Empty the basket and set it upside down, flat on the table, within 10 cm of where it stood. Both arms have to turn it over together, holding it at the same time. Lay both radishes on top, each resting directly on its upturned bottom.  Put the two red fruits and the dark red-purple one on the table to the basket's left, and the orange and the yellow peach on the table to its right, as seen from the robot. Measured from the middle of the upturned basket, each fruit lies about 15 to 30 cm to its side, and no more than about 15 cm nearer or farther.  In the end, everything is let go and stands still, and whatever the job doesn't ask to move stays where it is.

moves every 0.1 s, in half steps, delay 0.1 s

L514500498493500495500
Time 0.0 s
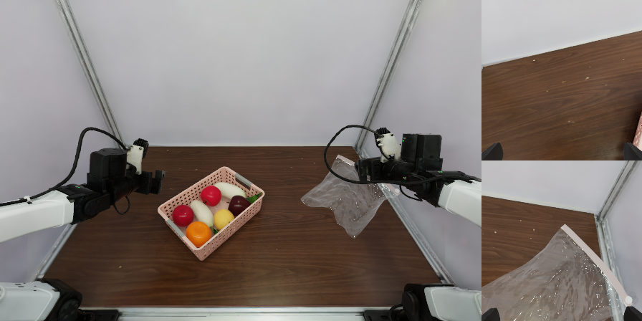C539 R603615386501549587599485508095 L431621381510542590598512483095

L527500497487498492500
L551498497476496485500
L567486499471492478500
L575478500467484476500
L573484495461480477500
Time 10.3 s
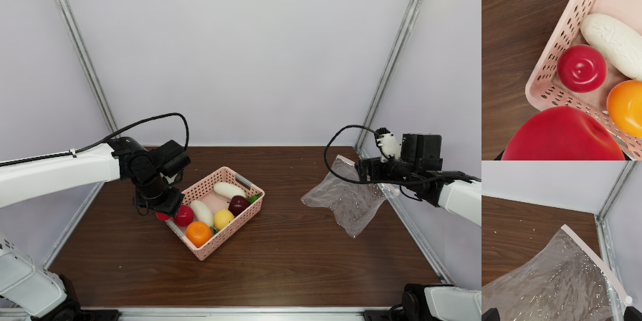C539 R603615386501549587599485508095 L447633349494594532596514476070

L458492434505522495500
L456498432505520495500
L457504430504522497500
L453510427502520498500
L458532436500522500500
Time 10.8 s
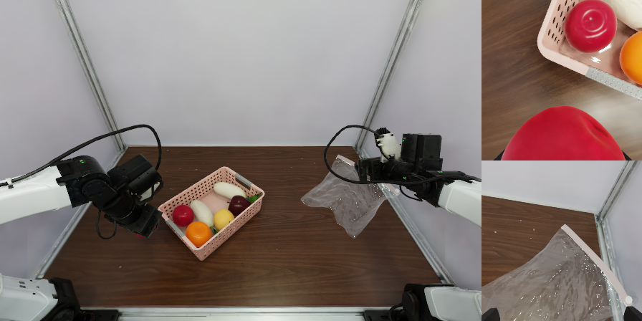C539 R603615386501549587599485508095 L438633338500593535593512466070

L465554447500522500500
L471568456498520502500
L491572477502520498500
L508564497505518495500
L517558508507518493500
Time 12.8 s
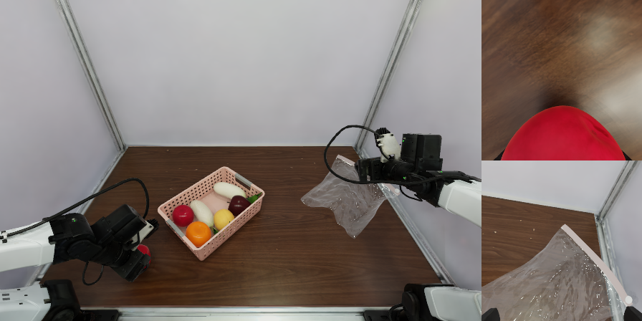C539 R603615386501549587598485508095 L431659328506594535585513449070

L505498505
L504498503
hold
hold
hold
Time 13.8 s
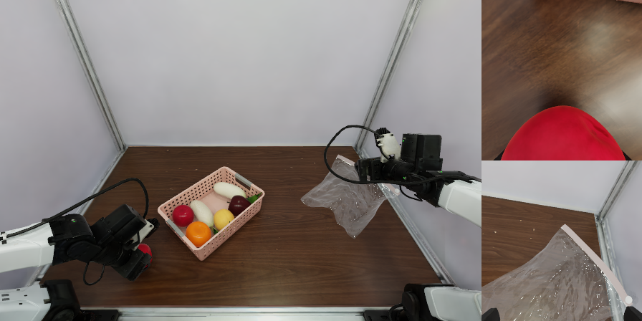C539 R603615386501549587598485508095 L432659328508593536585512449077

L500500500498500500518
hold
hold
hold
L501474496
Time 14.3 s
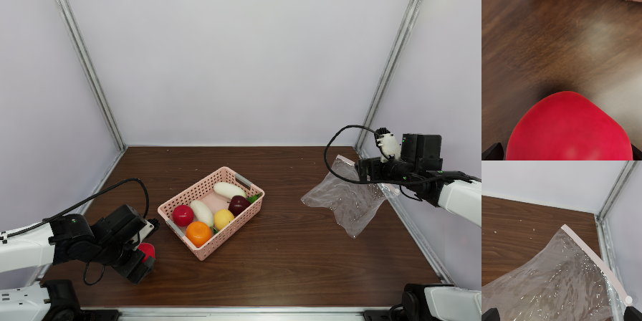C539 R603615386501549587598485508095 L432659328508593535585512449094

L503450492
L513408494
L524374499
L539392513497492496500
L543428526489484494500
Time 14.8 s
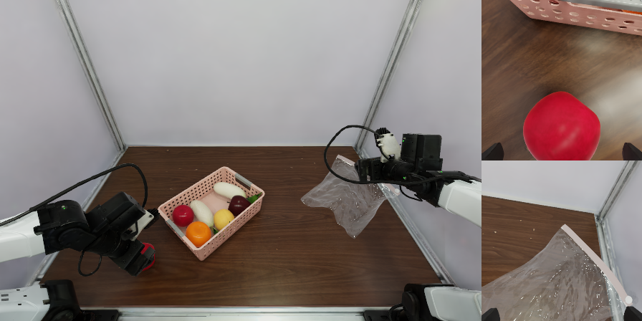C539 R603615386501549587598485508095 L436646329512592537585510448094

L546464534483478494500
L557476542479478489500
L566472549482478484500
L576462554487478476500
L558472538490484481500
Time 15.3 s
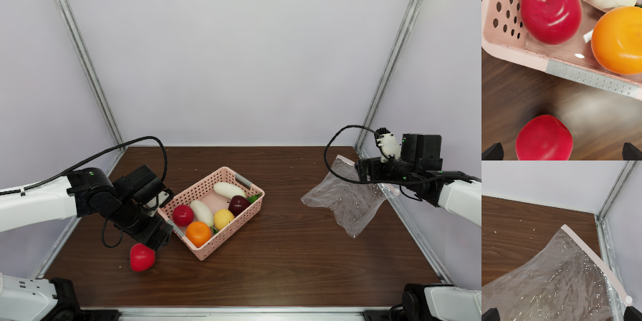C539 R603615386501549587598485508095 L448639338512596527591501458094

L558476538490482483500
L563472545490482481500
L575466558489478478500
L557474544490482483500
L555474540490482483500
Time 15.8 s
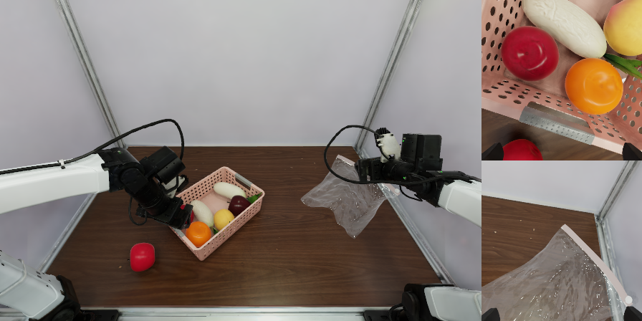C539 R603615386501549587598485508095 L459636347517596522594490467094

L559474540488482482500
L572468554486480482500
L555476541488484486500
L550478535486482486500
L550476533484482486500
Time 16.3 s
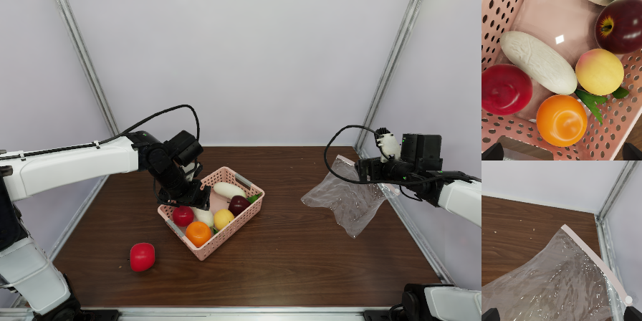C539 R603615386501549587598485508095 L470634356523596518595481476094

L566468547482478484500
L552476537485484488500
L548482531483484488500
L541482524481484489500
L548476531483482488500
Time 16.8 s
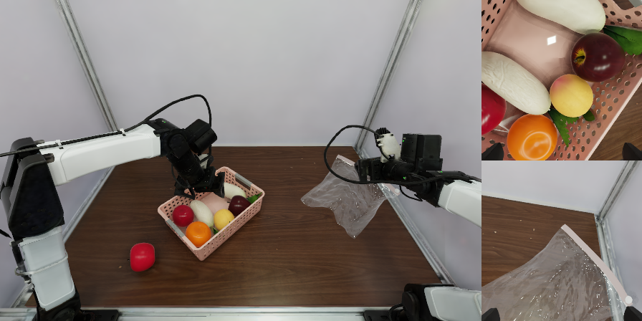C539 R603615386501549587598485508095 L481630364529595513595473487094

L544478530485484488500
L528486514487488492500
L521484509487490494500
L519484509489490494500
L519484511491490495500
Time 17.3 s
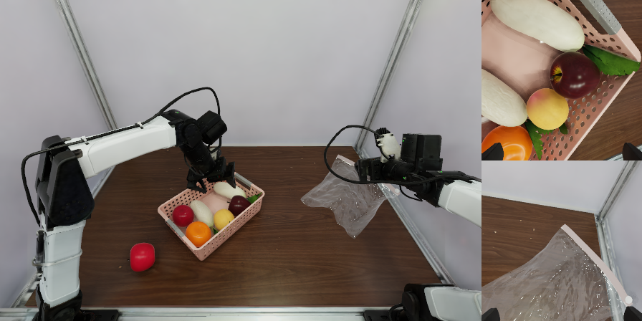C539 R603615386501549587598485508095 L488628370533594510594467495094

L515488508491492495500
L513490506490492497500
L513488508490494497500
L513488508493494495500
L511490506492494497500
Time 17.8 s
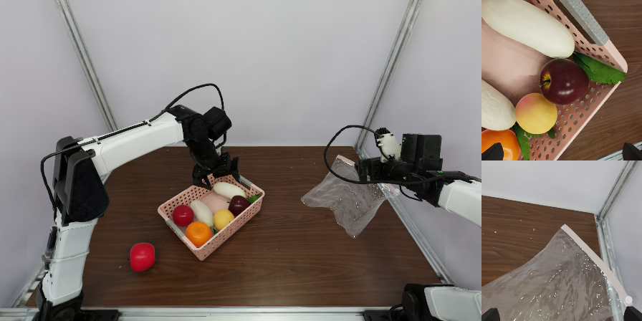C539 R603615386501549587598485508095 L491628372535593508594465498094

L506492501494496497500
L504490499494496497500
L501492496
L501490496
L500490498
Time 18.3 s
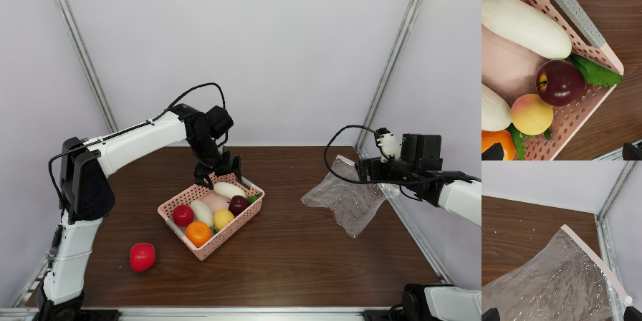C539 R603615386501549587598485508095 L492628373535593507594465500094

L500490498
L500492500
hold
hold
hold
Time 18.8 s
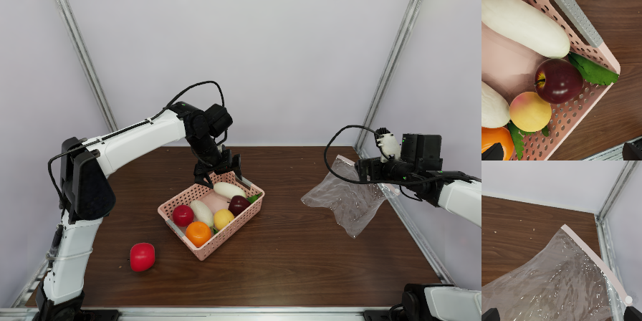C539 R603615386501549587598485508095 L492626373536593506593464502094

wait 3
L506522501
L510542501
L518570502
L522590501
L533592506
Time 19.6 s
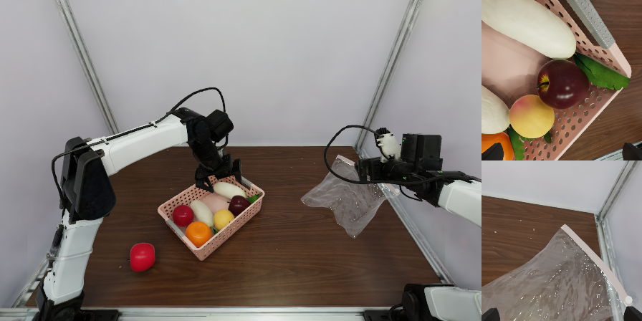C539 R603615386501549587598485508095 L492632372535594505594465503094

L541590509506502497500
L539568507506502497500
L536562505506502499500
L532554504506500499500
L526554505
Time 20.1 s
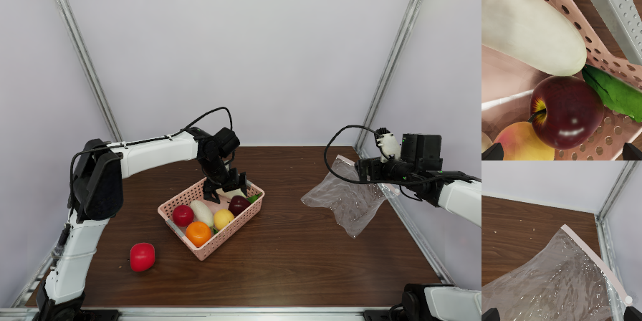C539 R603615386501549587598485508095 L498646374536593505593464503094

L520554501
L516550498
L514542498
L513536496
L511536495
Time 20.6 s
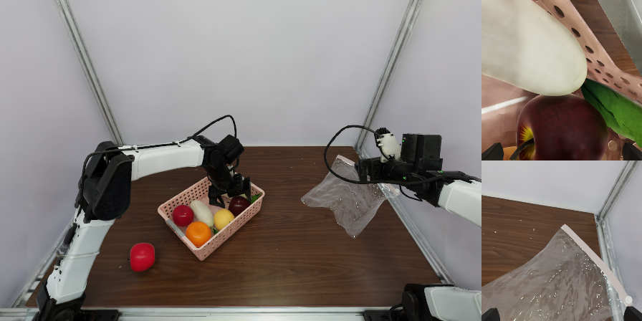C539 R603615386501549587598485508095 L501652375537593506593463503094

L509536493
L509538493
L507536493
L505530493
L503526492
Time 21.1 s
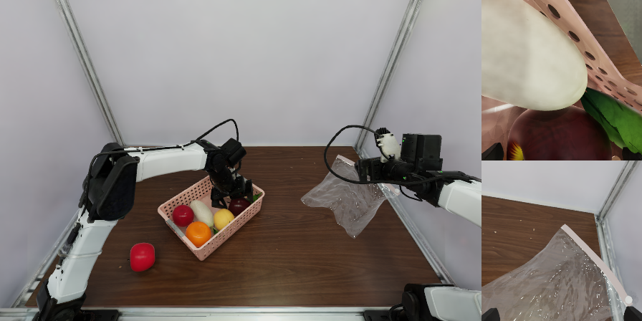C539 R603615386501549587598485508095 L502655375537593506593462503094

L501520492
L501520492
L499520492
L499520490
L499518492
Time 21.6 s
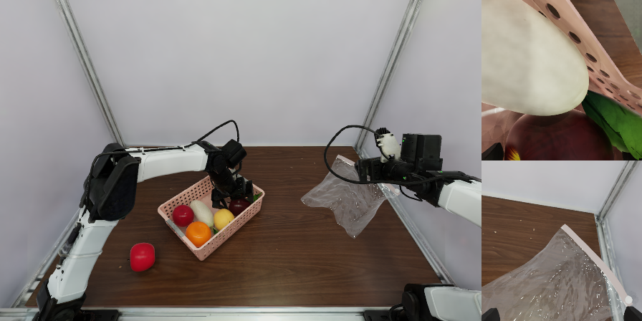C539 R603615386501549587598485508095 L502657375537593506593463503094

L501510494
hold
hold
hold
hold
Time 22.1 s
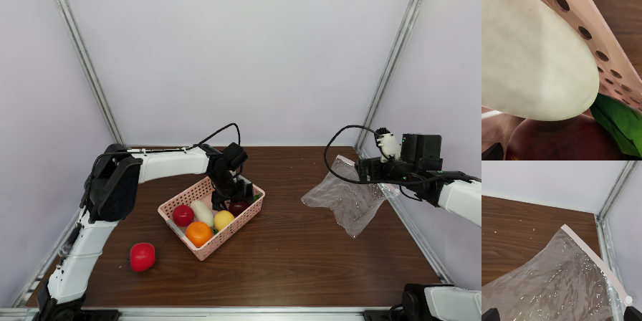C539 R603615386501549587598485508095 L502658375536593507593464503094

L500500498498502500495
L500500498498502500495
L500500498498502500492
L498500500500500500492
L498498500500500500492
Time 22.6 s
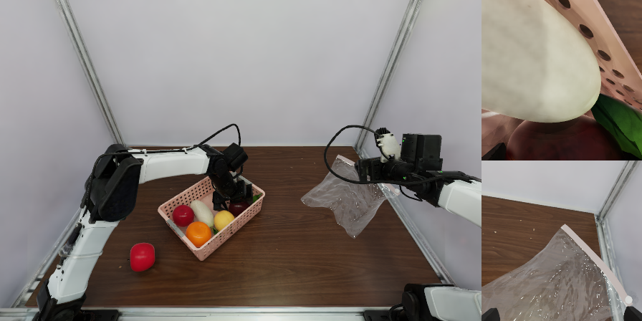C539 R603615386501549587598485508095 L502658374535593507593464503087

L498498500500500500492
L498498500500500500492
L498498500500500500492
L498498500500500500492
L498498500500500500506
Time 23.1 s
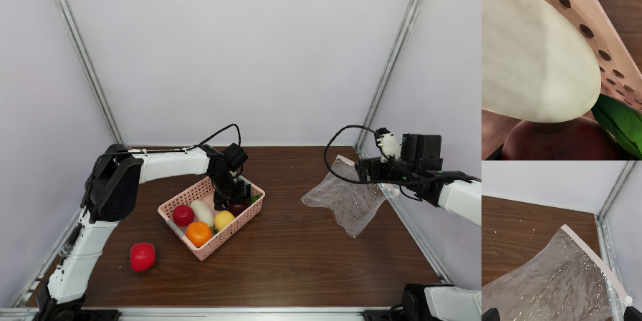C539 R603615386501549587598485508095 L502658374535593507593464503081

hold
L496474499
L494450499
L492408499
L492366501
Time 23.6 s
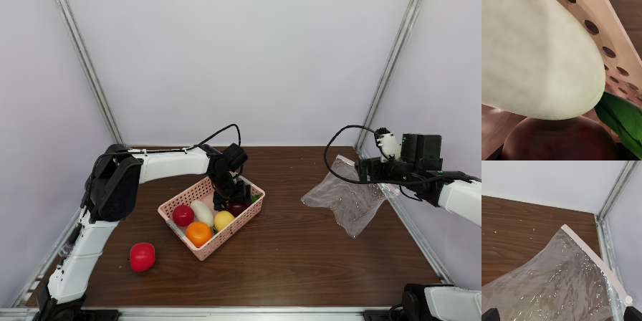C539 R603615386501549587598485508095 L501657373533594505594467503080

L485336508505500495500
L469326506505500495500
L436366500
L409398502
L397426505
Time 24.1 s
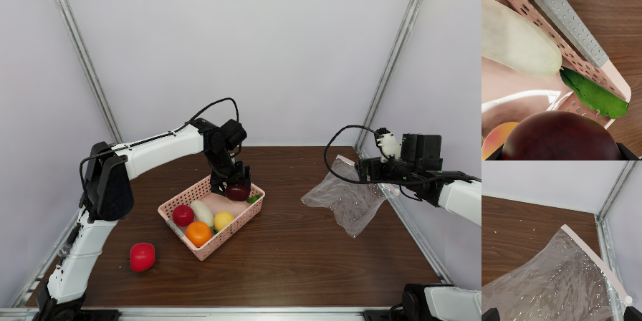C539 R603615386501549587598485508095 L498636375535594506594465503080

L394448506
L402464505503504496500
L409472504503506496500
L412472509505506493500
L414468513507506491500
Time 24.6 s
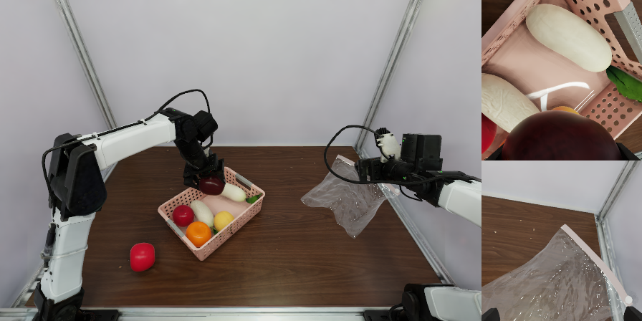C539 R603615386501549587598485508095 L479634377532595504595468506080

L414468513509506491500
L415464515511506491500
L415466515511508491500
L417468515511508491500
L416472513509508491500
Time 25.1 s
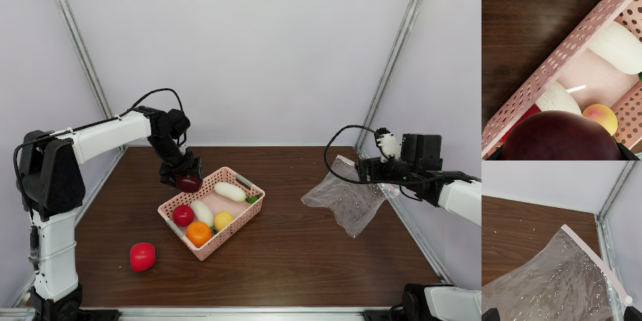C539 R603615386501549587598485508095 L459634380533594504594467506080

L414474511509506493500
L414474507507508493500
L415474505507508493500
L413474503507508493500
L413476501505508495500
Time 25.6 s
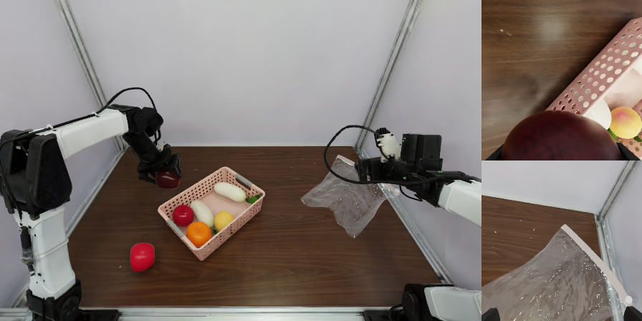C539 R603615386501549587598485508095 L441634384534594505594466506081

L413476501505508495500
L415476501505508495500
L417476501505508495500
L417480505505508495500
L416484509505508495500
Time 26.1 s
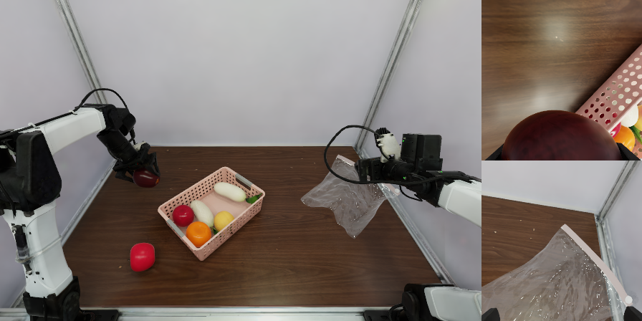C539 R603615386501549587598485508095 L422634384534594505594466506080

L420488514507508495500
L430516513505506495500
L442540511503508494500
L454550510503508494500
L473570509503506494500
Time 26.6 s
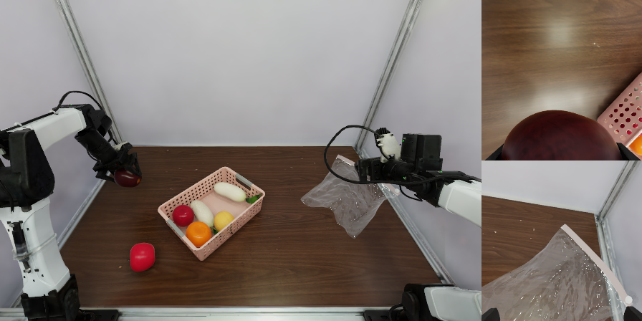C539 R603615386501549587598485508095 L407638386534594506594465504081

L489574509503504494500
L499568510505504495500
L502554514507504495500
L502536518509502495500
L502530516509502495500
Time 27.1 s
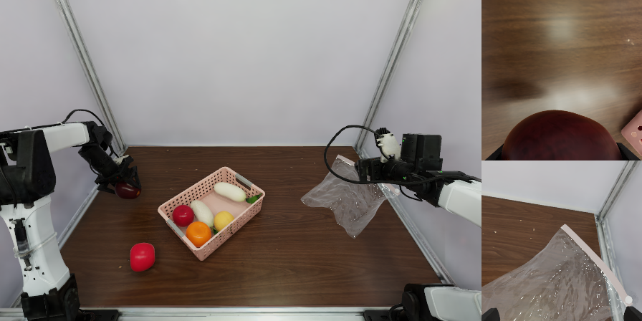C539 R603615386501549587598485508095 L406650385535594503594465503081

L502526512507500495500
L503526510505500495500
L503524508503500494500
L503522508
L503522506
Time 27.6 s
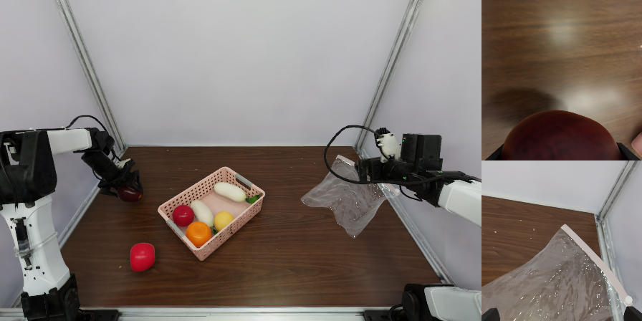C539 R603615386501549587598485508095 L406655386535594505594465502081

L503522504
L503518504
L503512504
L503504504
L503502504
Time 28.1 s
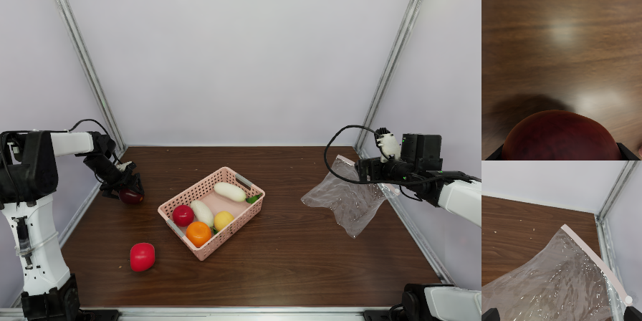C539 R603615386501549587598485508095 L406658387535594506594465502081

L504502503
hold
hold
hold
hold
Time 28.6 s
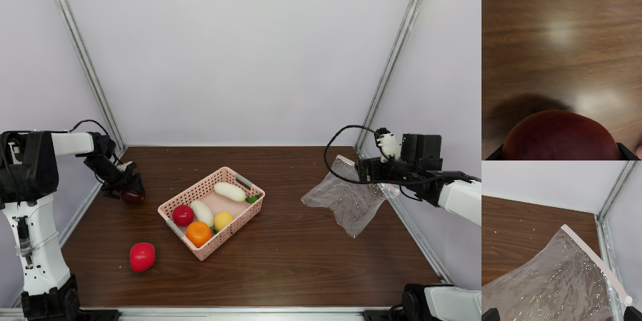C539 R603615386501549587598485508095 L406658387537593506593463502081

hold
hold
L500500500500500500515
L500500500500500500515
L500500500500500500511
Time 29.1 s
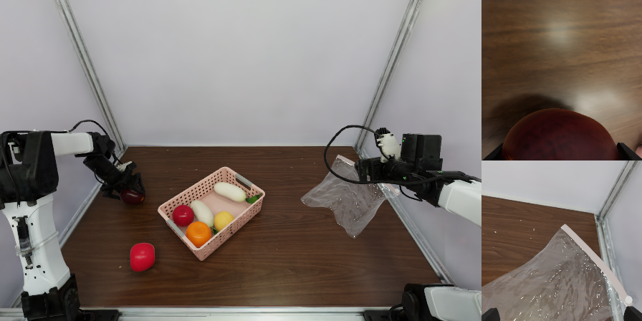C539 R603615386501549587598485508095 L406658387537593506593463502089

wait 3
L490478499
L482456498
L472418496
L468380498
L504384488497496504500
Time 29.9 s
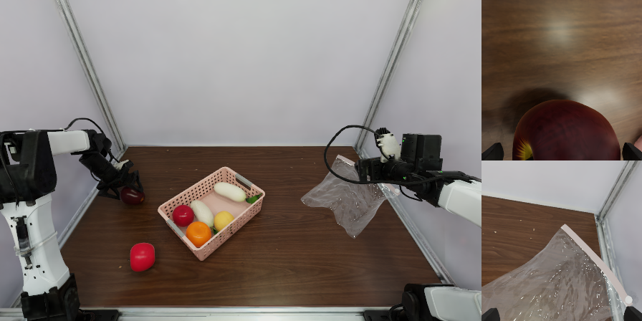C539 R603615386501549587598485508095 L402652388537593506593463503094

L542402469491492507500
L566426456487488508500
L584438457486484512500
L584448459488480515500
L576460458488474515500
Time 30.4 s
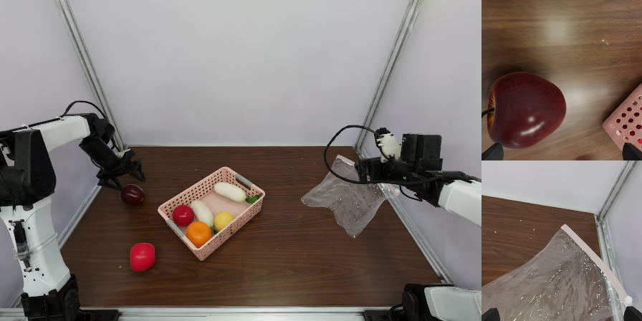C539 R603615386501549587598485508095 L414641384535594503593465507094

L576468458488472517500
L576470459488470517500
L573470463492470517500
L573470463494468517500
L571470463496466518500
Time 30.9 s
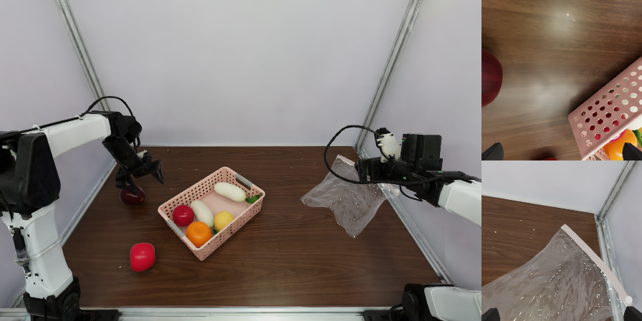C539 R603615386501549587598485508095 L431639378529596499594472519094

L569468465498466518500
L571468465498466516500
L571468467500466514500
L568466471502466514500
L570460475506466513500
